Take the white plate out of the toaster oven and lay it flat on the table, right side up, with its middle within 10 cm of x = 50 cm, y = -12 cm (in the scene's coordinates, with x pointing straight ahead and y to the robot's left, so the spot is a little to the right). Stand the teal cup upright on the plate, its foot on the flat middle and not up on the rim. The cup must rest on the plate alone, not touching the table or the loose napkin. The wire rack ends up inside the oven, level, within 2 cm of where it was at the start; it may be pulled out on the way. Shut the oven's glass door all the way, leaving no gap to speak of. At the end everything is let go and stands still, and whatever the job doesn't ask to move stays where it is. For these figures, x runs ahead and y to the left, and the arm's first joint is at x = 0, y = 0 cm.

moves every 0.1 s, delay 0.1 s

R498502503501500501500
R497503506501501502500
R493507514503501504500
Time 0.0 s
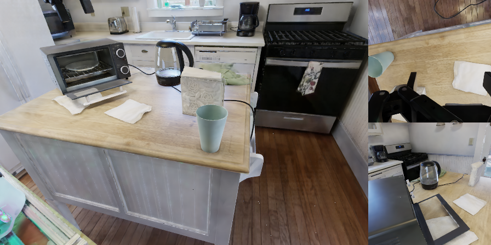C533 R440510379520598493413520545088e356451288

R489510521505502507500
R483517535509504511489
R479522547512506514489
R475528559515507518483
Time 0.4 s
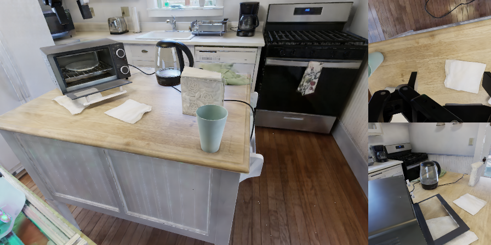C533 R435513384513599497413512547081e358450289

R472532566516508521492
R470533570517509522485
R470534571517509523492
R470534571518509523485
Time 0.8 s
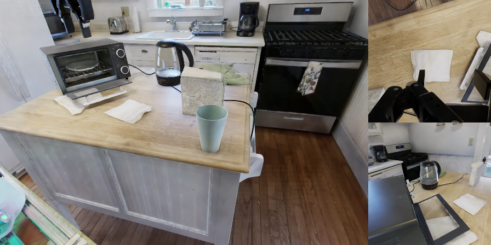C533 R426522402492599513416487552064e365447294

R470534570518510524492
R470534570518509524485
R471533569518508523492
R472534569518508522485
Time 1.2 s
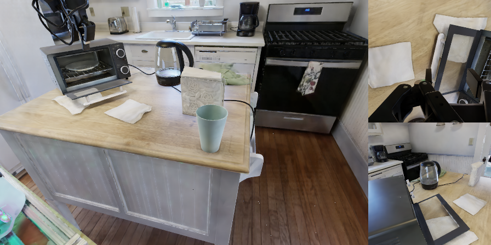C533 R414532423470590532428457555047e374443302

R473534569517508522492
R474535568517508521485
R476535568516508520492
R482532562514507516488
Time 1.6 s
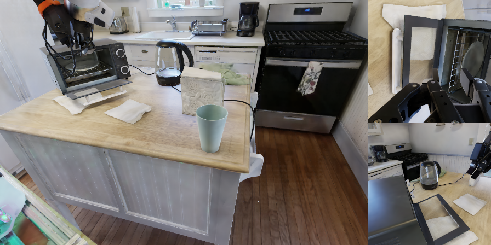C533 R403541441452572550447431550031e383441315

R488527557512506513495
R496520545509504508495
R499513535507503505500
R501506526505502503500
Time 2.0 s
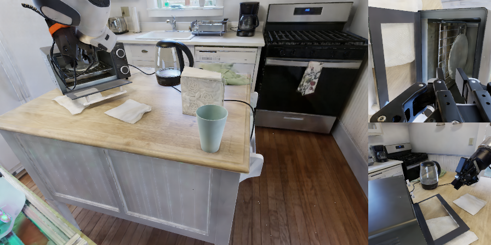C533 R396548454446560559461420545022e387441330

R501501521505501503500
R501497515504500502500
R502497511504500501500
R502497509503500501500
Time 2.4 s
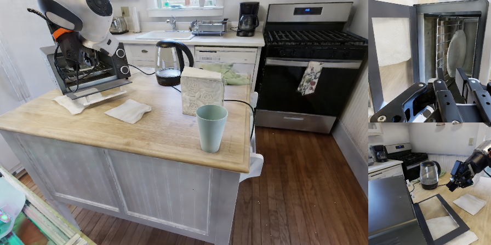C533 R396551459446557562464418544022e387442336

R502497508
R502497507
R502497507
R502498506
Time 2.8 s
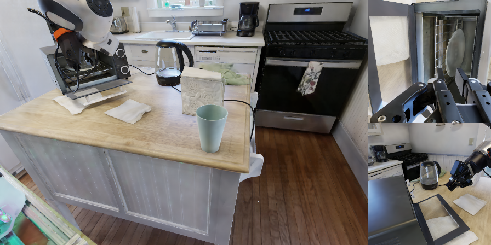C533 R396550459445556563464417543022e388442336

R501499504
R501500502
hold
hold
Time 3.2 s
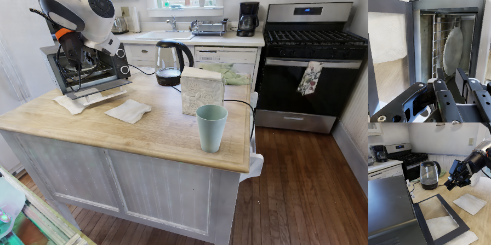C533 R397550461445555563464416541022e388442337

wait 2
R497502504
R495505509501500501500
R489512521502500502500
R485520531502500502500
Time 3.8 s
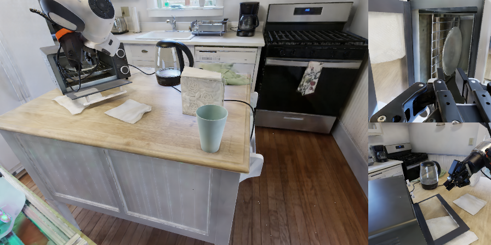C533 R396550462445554564465416541022e388442338

R479530545503500503500
R474538556504499503500
R472542563504499503500
R472544566504499504500
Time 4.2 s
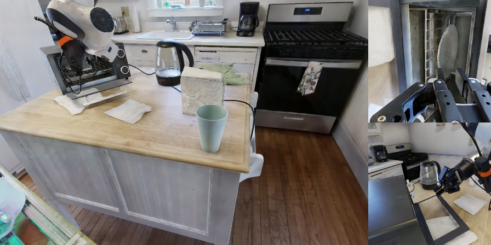C533 R390555471444549566468413537022e388445348

R477539559503500503500
R481533552503500503500
R488523538
R492514527
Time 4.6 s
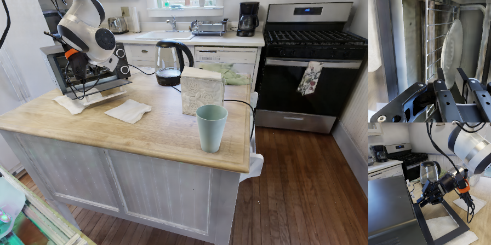C533 R382566488442544568471410534022e387454366

R496506516
R498501509
R499498504
R499498502
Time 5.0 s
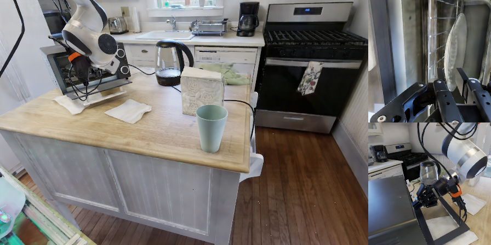C533 R380570494441543568472410533022e387459372

R498498501
R498499500
hold
hold
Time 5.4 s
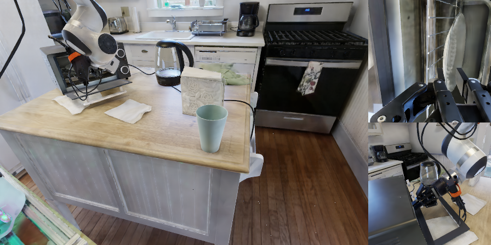C533 R380570494441543568472410532022e387459372

hold
R502500500
R502500500
hold
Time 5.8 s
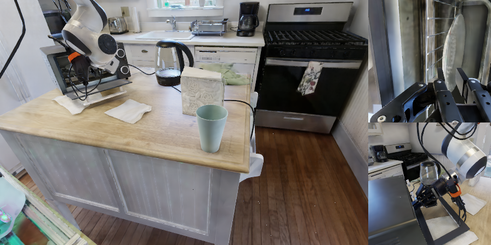C533 R380570494441542568472409532022e388459372

hold
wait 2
R497503504
R495506508
R491508512
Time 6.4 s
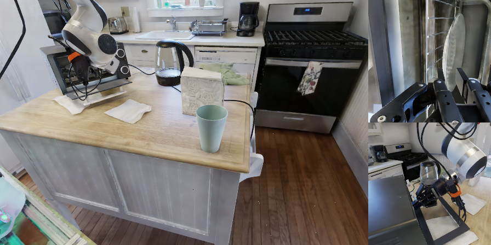C533 R380570495441543569472410532022e388459372

R490511516
R489512517
R489511518
R489509518
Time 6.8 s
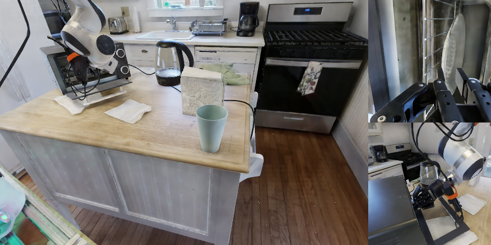C533 R377571497441542569473409532022e387460374

R489507517
R492505514
R493505512
R494504511
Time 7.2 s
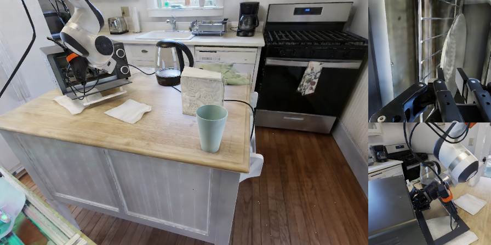C533 R374572501441542569472409532022e387463376

R496504508499501500478
R497504506499501501478
R498504505499501501481
R498503505499500501491
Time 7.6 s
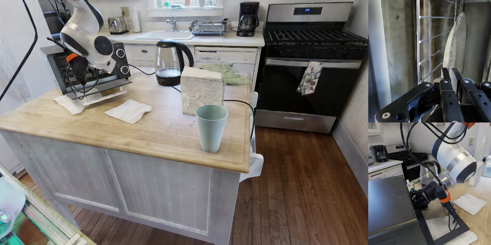C533 R373573503441542569472409532006e386463377

R497501505
R497500505
R497499505
R497499505
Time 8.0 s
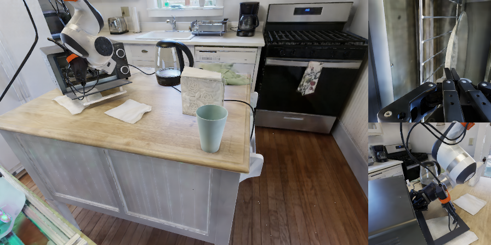C533 R373573503441543569472410533003e386464378

R497499504
R497498504
R496498504
R498495501
R500492499
R500492499
R500492499
R500492499
R499493498
R499493498
R498494498
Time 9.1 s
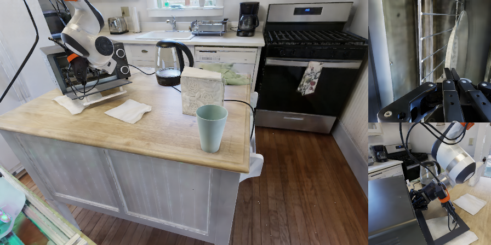C533 R374573503441543569473410533003e386464378

R498494497
R498496497
R498497497
R497499497
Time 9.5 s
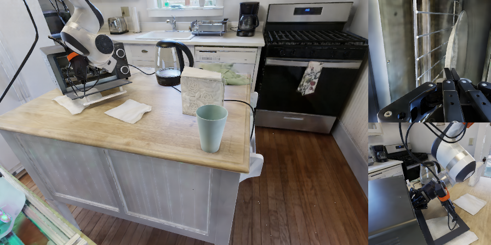C533 R374572504441543569472410533003e386464377

R497500497
R497500497
R497500497
R497500497
R498500497
R498501497
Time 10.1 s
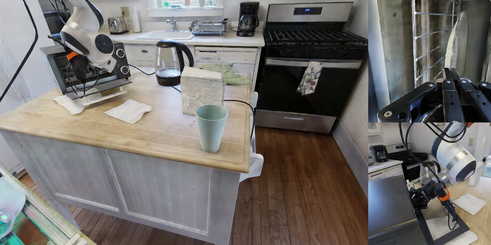C533 R374571503441543569473410533003e386463377

R499501498
hold
hold
hold
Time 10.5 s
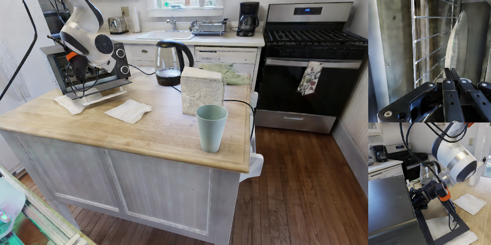C533 R373571503441542568473409533003e386463377

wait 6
R507500493
R512498487
R524496474
R535494463
R548491450
R555490440
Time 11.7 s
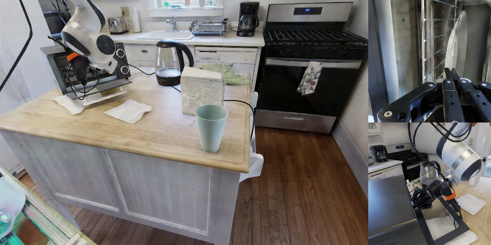C533 R376571498440543568473410533003e387461375

R558489433
R557488430
R556488429
R554488430501501499497
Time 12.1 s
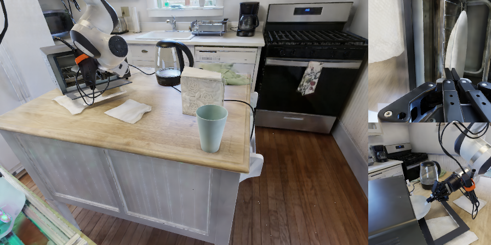C533 R394570480440543568473410533003e393455365

R554490431501504499497
R554492432501506499497
R554496432501509499497
R554498432501511499497
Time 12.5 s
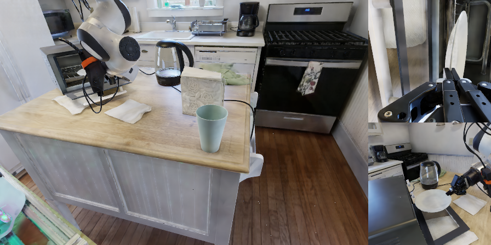C533 R409568462442543569474410535003e397450356

R554499433501513499497
R555499433501514499497
R555499434501514499497
R555500434501514498497
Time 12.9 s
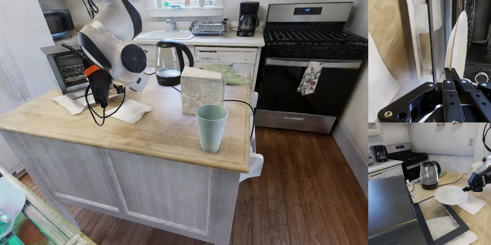C533 R427570441453544576478410539003e400447346

R556501434500514498497
R556501435500515498497
R557502435500515499497
R557503435500514499497
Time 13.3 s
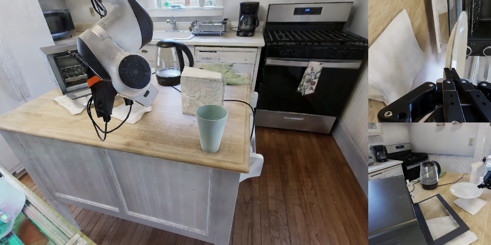C533 R441571424463546581483411542003e402445339

R557504435500514498497
R558506435500514498497
R558508435500514498497
R559510434499514499497
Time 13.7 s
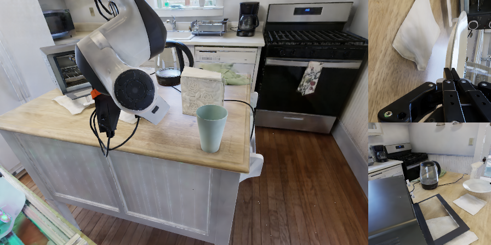C533 R459572403478546586490411545003e405445334

R556516439499512499497
R553521445498511499497
R543531459498507499497
R534540470498504499497
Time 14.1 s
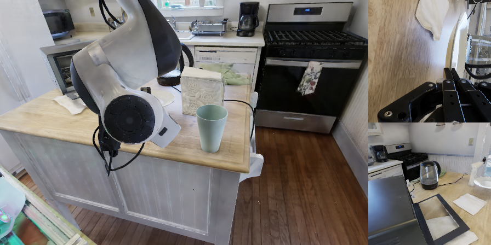C533 R473574386490545589496411545003e410447332

R524546482498502499497
R520550490
R517544495
R516537497
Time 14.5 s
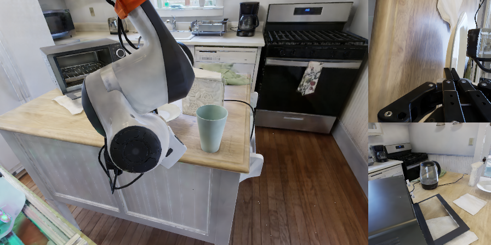C533 R476584381492546588498411546003e419452338

R517530497
R517524497
R517517496500502497497
R516512496500502497497
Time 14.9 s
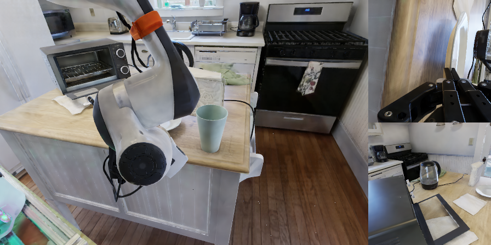C533 R476592381491547588498412547003e425457343

R516508496500502498497
R515506496
R515505496
R512505496
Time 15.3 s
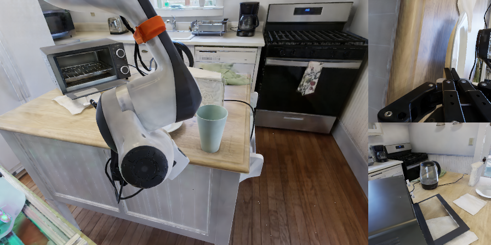C533 R477593381492547588497412547003e426458344

R508505497
R503504499
R501502501
hold
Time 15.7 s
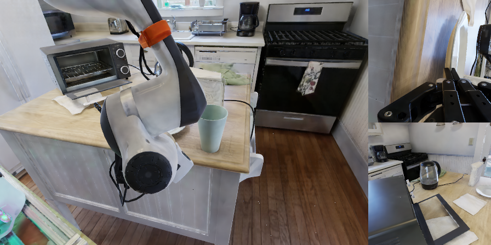C533 R480594380493547588497412547003e428460344

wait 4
R499501499
R499502499
R499502499500500500523
R499502499500500500523
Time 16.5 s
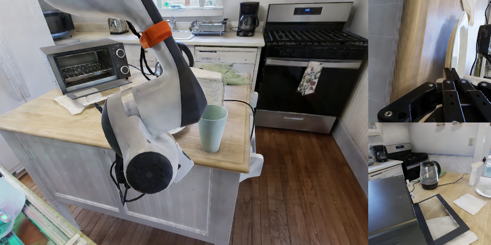C533 R480594381493547588497412547004e428460344

R499502499500500500522
R499501499500500500511
hold
hold
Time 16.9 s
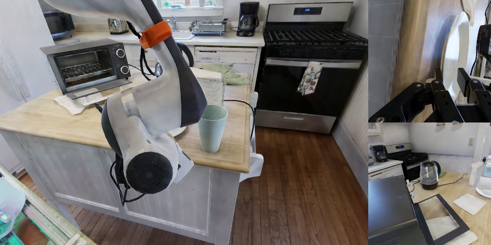C533 R480594380493547588497412547027e428460344

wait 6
R500498492
R501496485
R501494476
R500491469
R499482470496497500500
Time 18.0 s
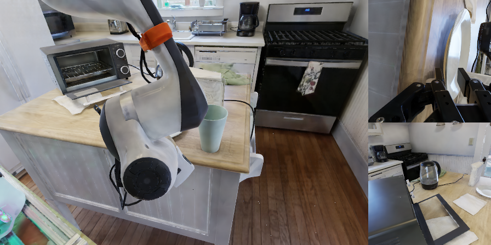C533 R481595378495547588497412547027e429460343

R500473474492496500500
R504453485485495499509
R508437492477494498509
R513426498472493497511
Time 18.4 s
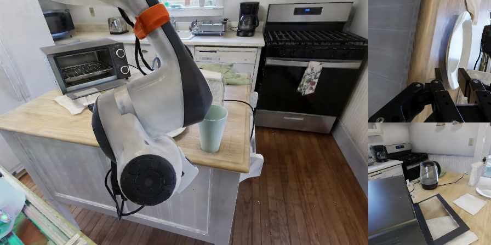C533 R482590368492554584495416554032e424456338

R517419501470492495500
R523427499471491493500
R530438494471490492500
R539454490472488491500
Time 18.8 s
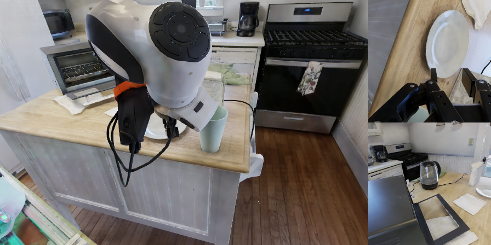C533 R487572368486574566485433573039e406445328

R545466488471487491500
R558482488470487490500
R567494487469487490500
R571509487471490492500
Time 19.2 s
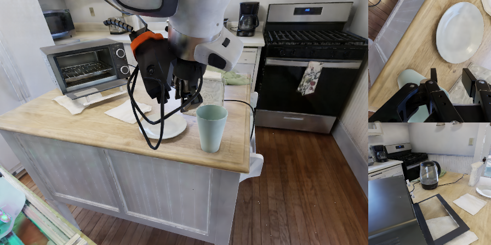C533 R499557365487591540466458584039e402444326

R571521487474492493500
R559523489479495495500
R549520490483496496500
R534511491489498497500
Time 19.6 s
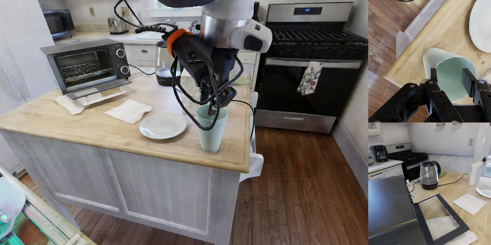C533 R514561363491597522457477587039e411448337

R523502493493499497500
R515496494495499498500
R511493495497499498500
R509493496497499498500
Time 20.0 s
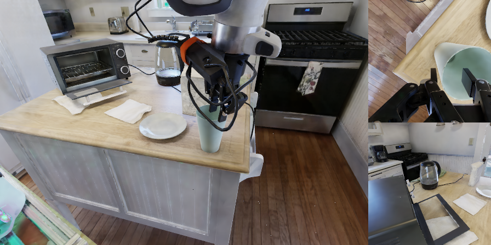C533 R520565362492599514456484588039e416452343

R508494497497499498500
R506495498
R503497500
hold
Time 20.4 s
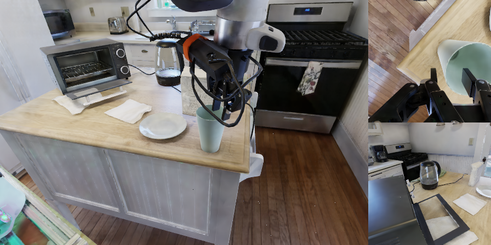C533 R522564361494599512454486588039e416452343

hold
hold
hold
hold
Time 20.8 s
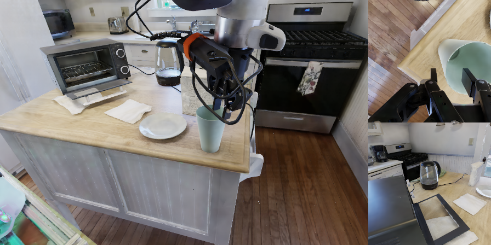C533 R523563361494599512454487588039e416452343

hold
R500509501
R500517502
R501527503
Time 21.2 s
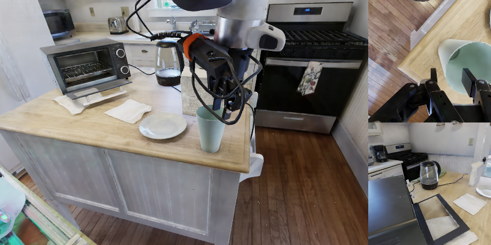C533 R522564361494599511455487588039e417452343

R502534504
R502531505
R502526505
R502516504503500498462
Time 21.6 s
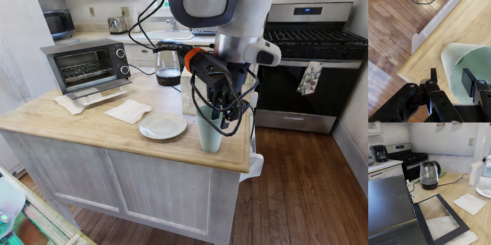C533 R522572361492599509455489589039e419455346

R502507503504500498462
R501502503504499498464
R501500503504499498474
R501500504504499498485
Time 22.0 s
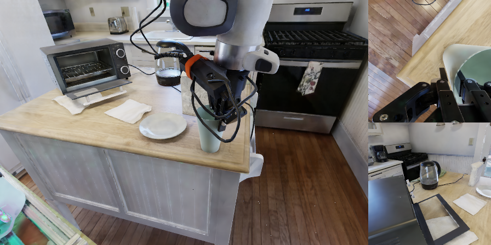C533 R522575361492599508456489589016e421456347

R501500504504499498495
R501501502503499498500
hold
hold
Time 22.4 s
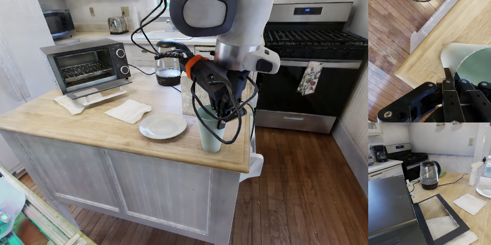C533 R523575362493599511455487588004e421456347

R498501501
R498501501
R498501501
R498501501
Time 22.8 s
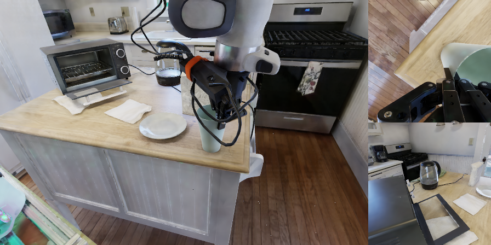C533 R523575362494599512455487588004e421456347

R498495501
R498490501
R499480501
R499470501
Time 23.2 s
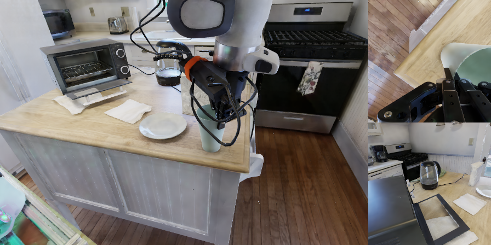C533 R523574362494599512455487588004e420455346

R499468499
R497468497
R496476494498501503497
R495483493497501504497
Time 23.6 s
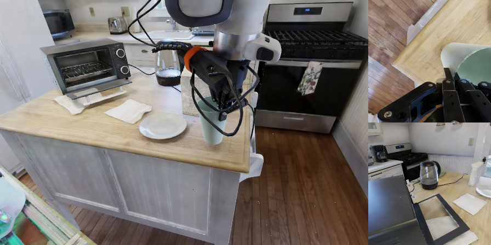C533 R524568364497599515453486587004e418453344

R495488493496501504497
R495491492496501504497
R496492493496501504497
R496492493496502504497
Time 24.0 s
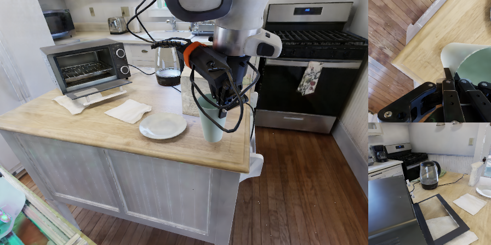C533 R524567364497599515453485587004e417453343

R497492495497501503497
R498493497
R499496499
hold
